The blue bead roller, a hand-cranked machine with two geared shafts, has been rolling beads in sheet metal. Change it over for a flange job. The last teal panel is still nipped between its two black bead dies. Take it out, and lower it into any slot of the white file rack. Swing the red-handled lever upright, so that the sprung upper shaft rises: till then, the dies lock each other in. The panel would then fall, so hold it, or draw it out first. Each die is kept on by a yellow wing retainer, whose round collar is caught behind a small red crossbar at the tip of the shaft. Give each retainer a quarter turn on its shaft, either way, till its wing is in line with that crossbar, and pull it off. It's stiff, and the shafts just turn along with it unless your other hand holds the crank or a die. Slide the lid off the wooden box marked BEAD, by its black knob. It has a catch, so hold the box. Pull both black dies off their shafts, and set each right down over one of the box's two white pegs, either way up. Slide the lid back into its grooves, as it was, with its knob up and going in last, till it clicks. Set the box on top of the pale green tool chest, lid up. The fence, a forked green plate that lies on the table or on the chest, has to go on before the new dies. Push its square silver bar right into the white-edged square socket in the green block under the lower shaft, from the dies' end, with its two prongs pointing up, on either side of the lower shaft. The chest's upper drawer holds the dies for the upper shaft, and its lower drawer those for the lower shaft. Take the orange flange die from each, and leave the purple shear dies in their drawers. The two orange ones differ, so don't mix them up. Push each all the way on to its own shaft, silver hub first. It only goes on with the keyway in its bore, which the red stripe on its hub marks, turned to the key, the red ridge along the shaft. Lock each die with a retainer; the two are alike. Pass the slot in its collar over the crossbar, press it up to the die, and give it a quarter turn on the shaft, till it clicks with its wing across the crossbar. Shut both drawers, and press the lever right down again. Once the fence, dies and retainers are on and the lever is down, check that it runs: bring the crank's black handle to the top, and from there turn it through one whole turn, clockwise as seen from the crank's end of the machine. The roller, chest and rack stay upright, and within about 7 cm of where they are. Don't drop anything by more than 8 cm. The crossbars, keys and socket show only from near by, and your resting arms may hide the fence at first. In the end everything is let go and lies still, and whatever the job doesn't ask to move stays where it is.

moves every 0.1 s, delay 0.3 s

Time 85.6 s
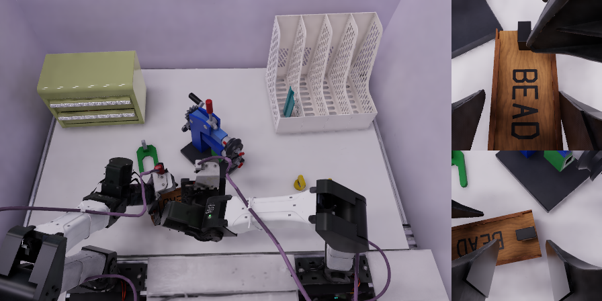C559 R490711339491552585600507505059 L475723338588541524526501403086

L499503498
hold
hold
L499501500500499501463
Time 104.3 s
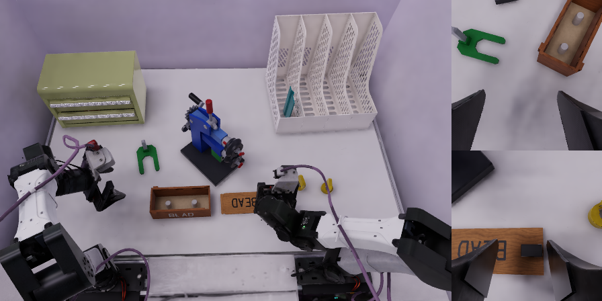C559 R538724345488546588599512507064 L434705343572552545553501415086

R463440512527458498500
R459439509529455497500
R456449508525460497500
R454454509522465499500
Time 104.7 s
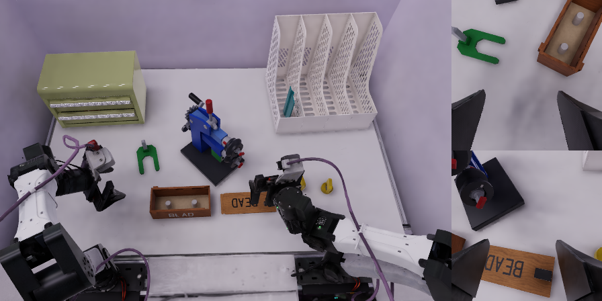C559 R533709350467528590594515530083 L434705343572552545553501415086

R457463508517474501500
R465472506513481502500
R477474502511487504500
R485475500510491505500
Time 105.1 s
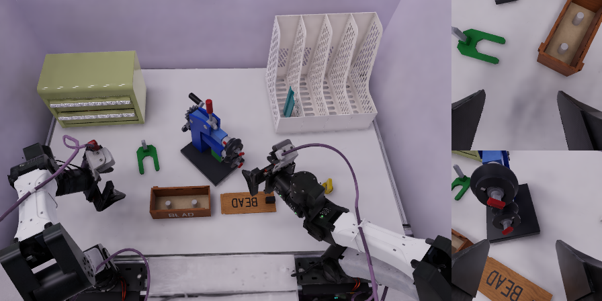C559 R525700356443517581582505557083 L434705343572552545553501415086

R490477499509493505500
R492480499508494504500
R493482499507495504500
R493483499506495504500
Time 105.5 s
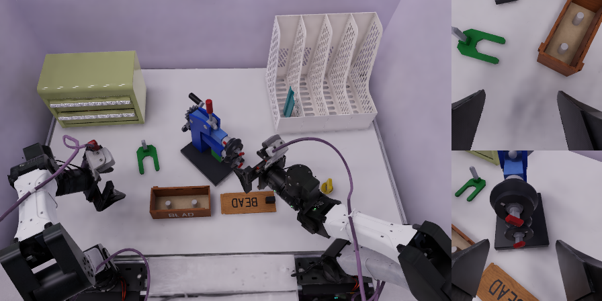C559 R520698357436515576577502564083 L434705343572552545553501415086

R494485499505496503500
R496489499504497502500
R497493499503498501500
R499496500
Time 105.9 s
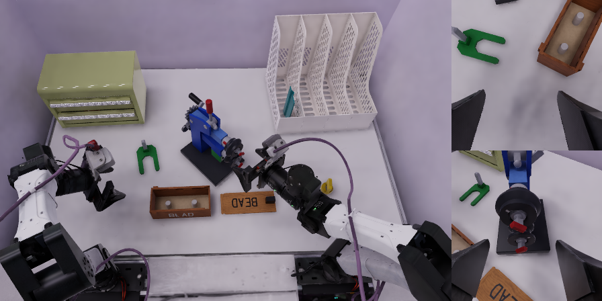C559 R519695357434511574575501566083 L434705343572552545553501415086

hold
hold
hold
hold
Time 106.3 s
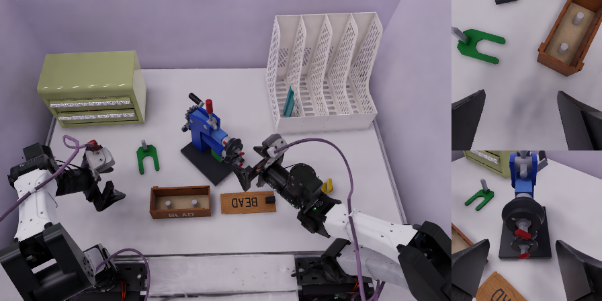C559 R518693357432507573573500568083 L434705343572552545553501415086

R497502505
R492502509
R487503515499500500500
R484503518
R485501517499499500500
R486499516
R490498510
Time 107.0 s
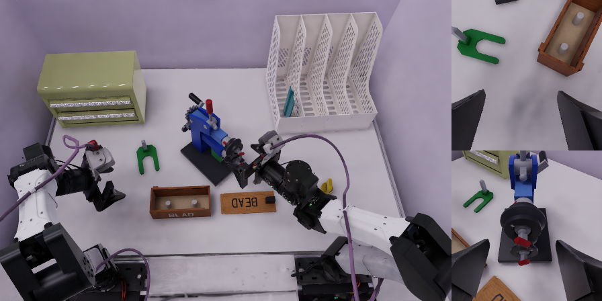C559 R515694360432508573573500568083 L434705343572552545553501415086

R493500506
R496502502
R498502500
R498502500
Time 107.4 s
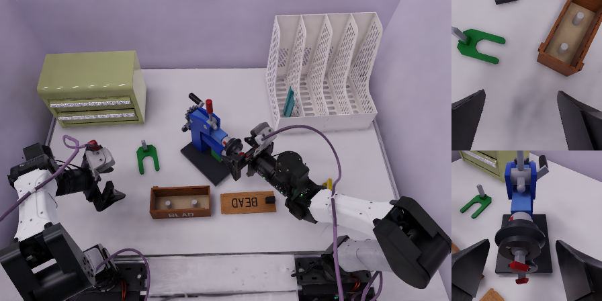C559 R512693364432509573573500569083 L434705343572552545553501415086

R499502500
R499503500
R499503500
R499503500
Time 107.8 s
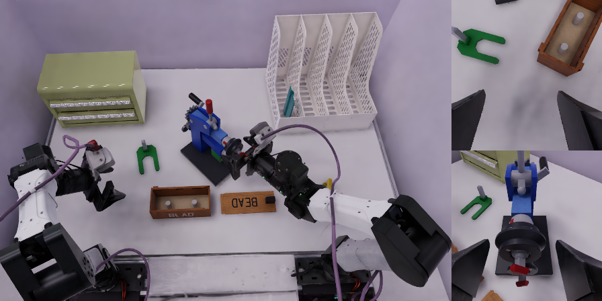C559 R511693365431508572573500569083 L434705343572552545553501415086

hold
hold
hold
R500500499500500500469
R500500499500500500469
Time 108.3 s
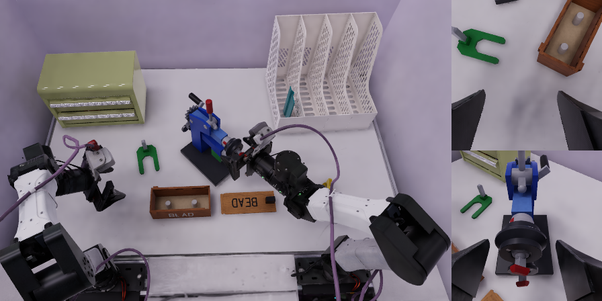C559 R511694365431509572572500569083 L434705343572552545553501415086

R500500500500500500477
R500500500500500500495
R500500500500500500495
R501500500500500500494
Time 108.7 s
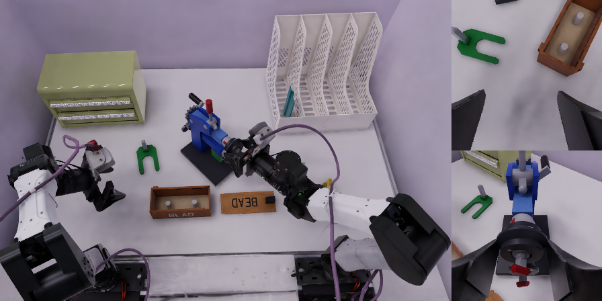C559 R511694365431508572572500569058 L434705343572552545553501415086

R500500500500500500463
hold
hold
hold
hold
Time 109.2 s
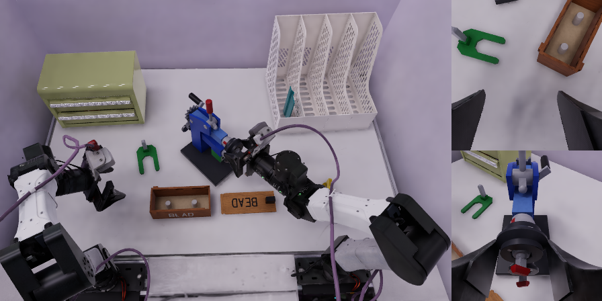C559 R511694365431508572572500569058 L434705343572552545553501415086

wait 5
R502500498
R503500497
R507499493
R511499489
R514499485
R516499483
R517498483
R517499482
R519499481
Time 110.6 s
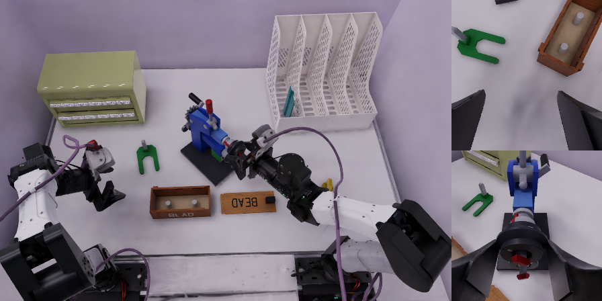C559 R513693362431508572572500569058 L434705343572552545553501415086

R520499480
R519499480
R517500481
R512500487
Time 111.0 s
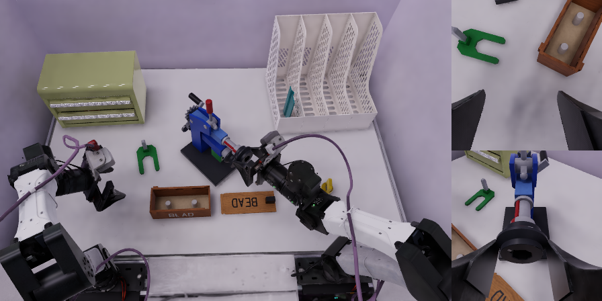C559 R518693357431508572572500569058 L434705343572552545553501415086

R508502492
R504508495
R503511497497500498490
R503508497
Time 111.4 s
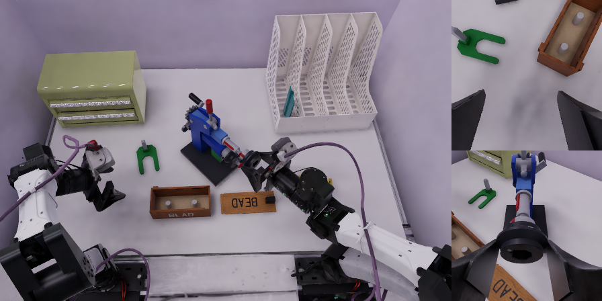C559 R522690353431506572572500569058 L434705343572552545553501415086

R502506498
R502504498
R502503498
R501501498
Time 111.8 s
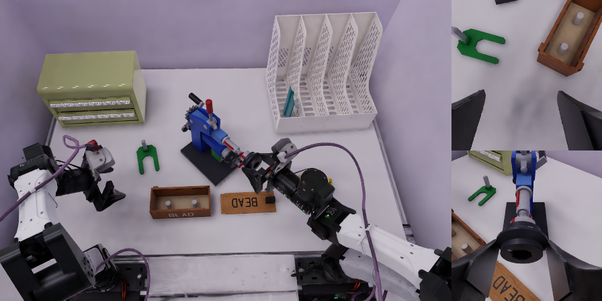C559 R523691352431508572572500569058 L434705343572552545553501415086

hold
hold
hold
hold
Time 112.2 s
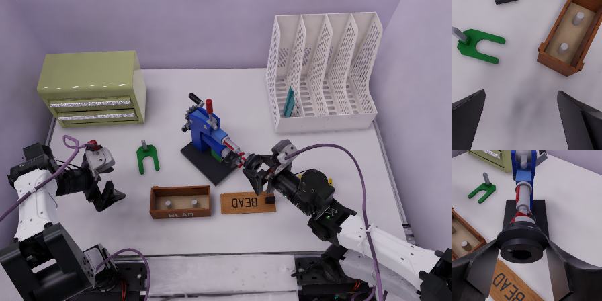C559 R523692352431509572572500569058 L434705343572552545553501415086

R489497485489499500490
R478495469479498500490
R460493461468498496490
R449492462463500493490
R446508477458506484490
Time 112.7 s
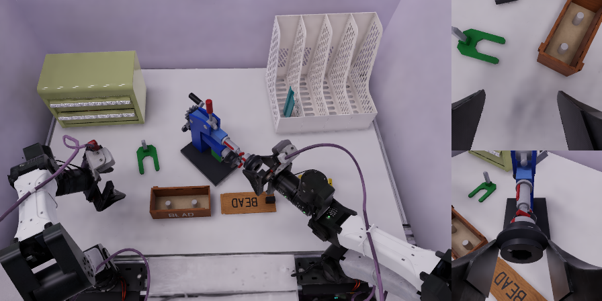C559 R522693350431512571572503569058 L434705343572552545553501415086

R447527486456510476490
R459541493456514471490
R471540494458517471490
R482535496460519473490
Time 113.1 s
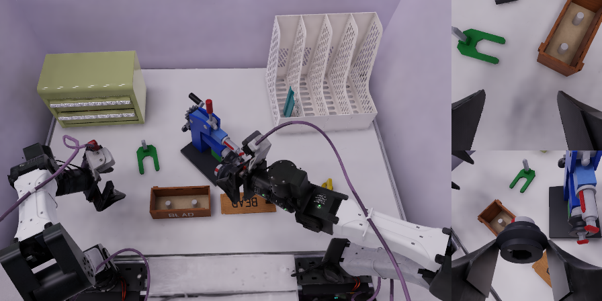C559 R503686339427536558568523570058 L434705343572552545553501415086

R486534495461520473490
R490537492460519472490
R493538489458518471490
R500538488462516472490
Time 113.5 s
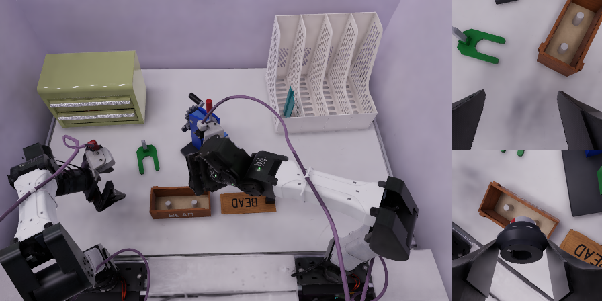C559 R487695340448573545582529549058 L434705343572552545553501415086

R507536486467514474490
R517534482475509477490
R521529481482505481490
R521520484488503485490
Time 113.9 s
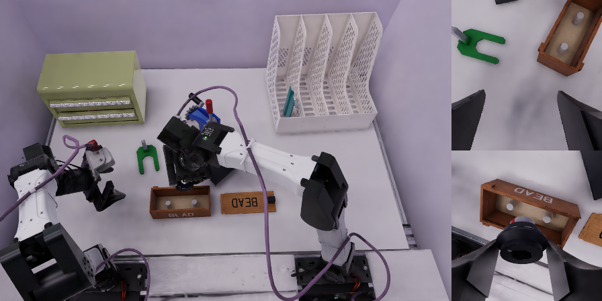C559 R477705343470593522594524526058 L434705343572552545553501415086

R518512488492502489490
R513506492494501492490
R512504494495500493490
R511503494496500494490
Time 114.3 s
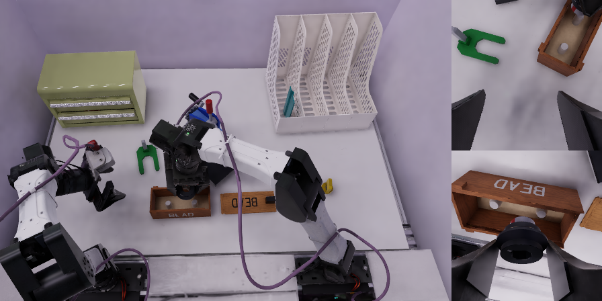C559 R479714340484598509597514518058 L434705343572552545553501415086

R512504495496500494490
R512504494496500493490
R512504494496500493490
R511503495497500494490
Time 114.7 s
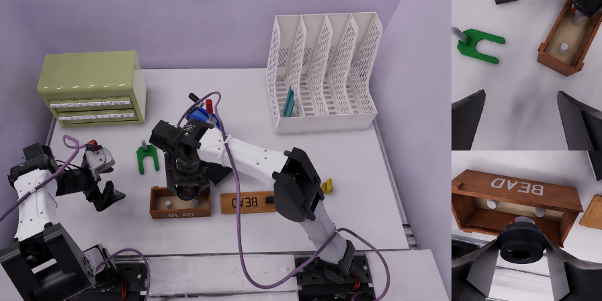C559 R479714339485599508598513517058 L434705343572552545553501415086

R509503496498500495490
R507501497498500497490
R504500498
hold
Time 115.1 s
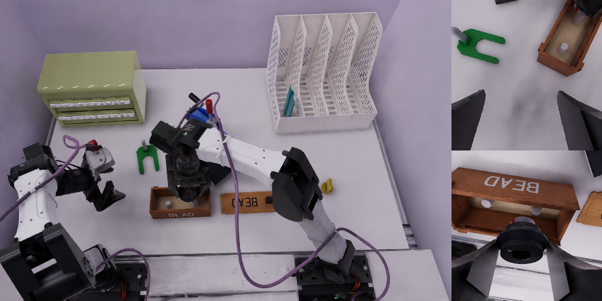C559 R481715339489599506598510517058 L434705343572552545553501415086

hold
hold
hold
hold
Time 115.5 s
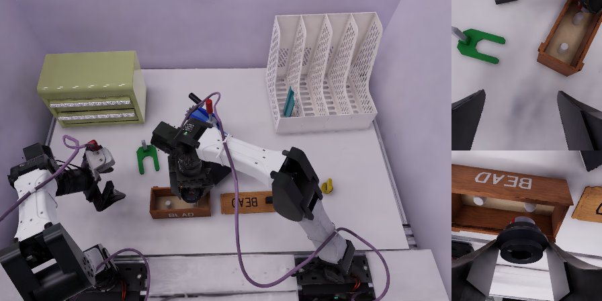C559 R483715338492600504598508516058 L434705343572552545553501415086

R500506500500500499490
R502512501499500497490
R503517500498501496490
R504520500497501495490
R503514500498501496490
R503509500
R502503500
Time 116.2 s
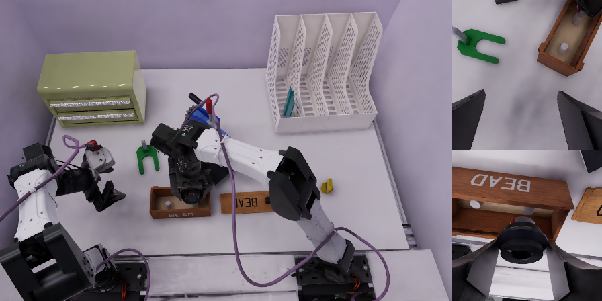C559 R483718338494600503599506516058 L434705343572552545553501415086

hold
hold
hold
hold
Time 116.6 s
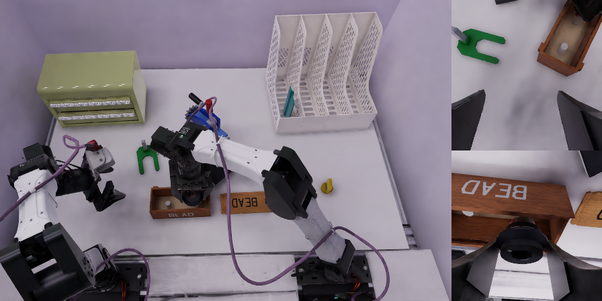C559 R483721338497600501599503516058 L434705343572552545553501415086

R502506499499500498490
R503512499498500497490
R504520499498500496490
R504527498497500495490
R503528499498500497490
R501527500
R499520501
R498514501
R498510501
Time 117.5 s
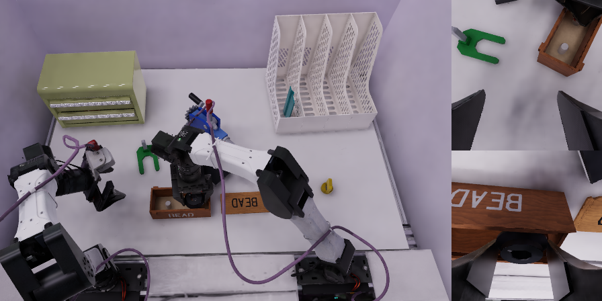C559 R484727337500600499599500516058 L434705343572552545553501415086

R500508500
R500508500
R500508500
R500506500
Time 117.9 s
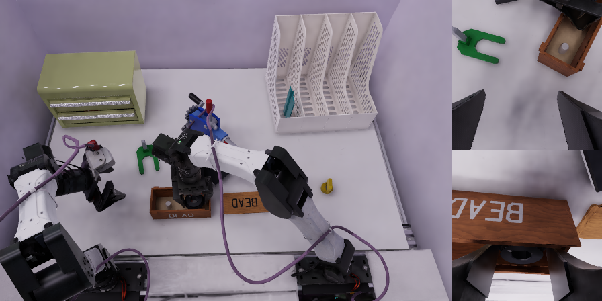C559 R484729337500600499599500516058 L434705343572552545553501415086

R500505500
R500504501
R500504501
R500503501
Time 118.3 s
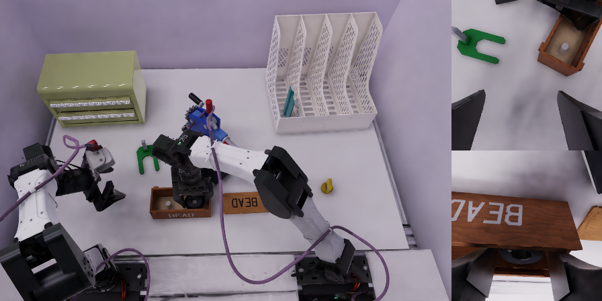C559 R484730337500600499599500515058 L434705343572552545553501415086

R500503501
R500503501
R500503501
R500503501501500500514
R500503501
R500503501
R500500502501500500491
R501500502501499500490
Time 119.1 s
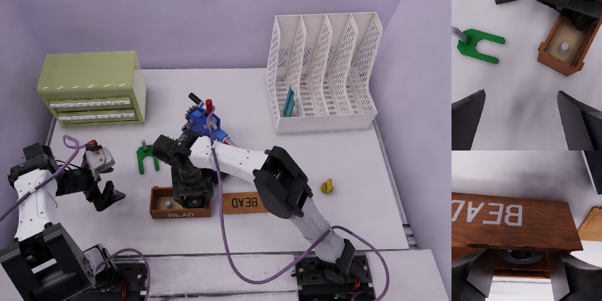C559 R484731337500600499599500515064 L434705343572552545553501415086

R501500502501499500492
R499499501
R499499501
R499499501
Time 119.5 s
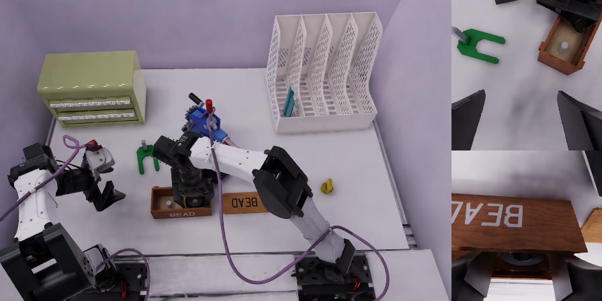C559 R484732337500600498599500515061 L434705343572552545553501415086

R499498501
R499498501
R498492502502500502500
R498486502503500503500
R496475503504500506500
R495463504506500509500
R494452504507500511500
R493441504508500513500
R497437499510498514506
R502439494513496513506
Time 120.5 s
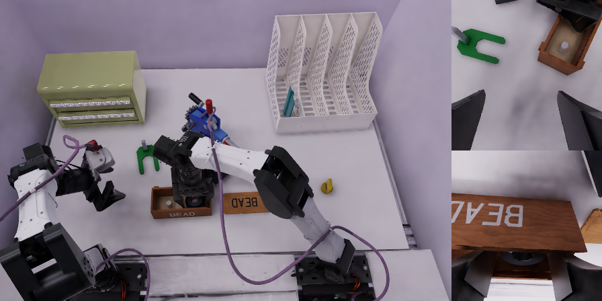C559 R484731338499600500599501515061 L434705343572552545553501415086

R514446483519492510510
R521453476524489508506
R524459470528485507506
R523460473531483509500
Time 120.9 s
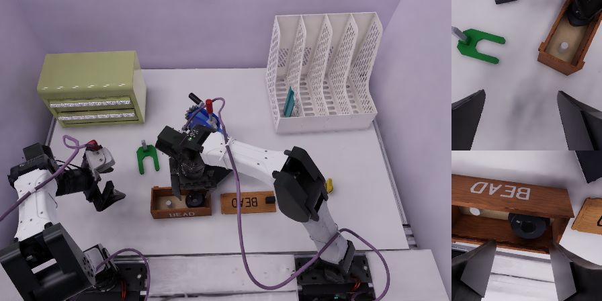C559 R484718339488599510598510517067 L434705343572552545553501415086

R523467491533485512500
R524472507534487514500
R524478521534489517500
R521480529534489519500
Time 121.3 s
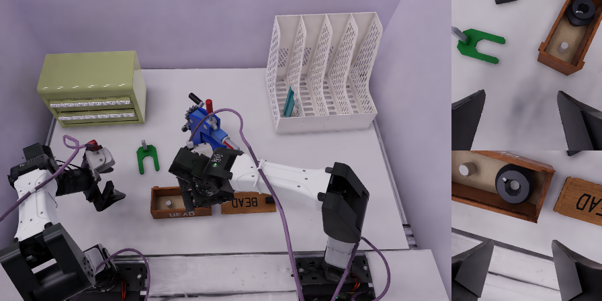C559 R494711329481593530593508535073 L434705343572552545553501415086

R518480532535488521500
R516477534535488522500
R515475537536488523500
R514472536536487523500
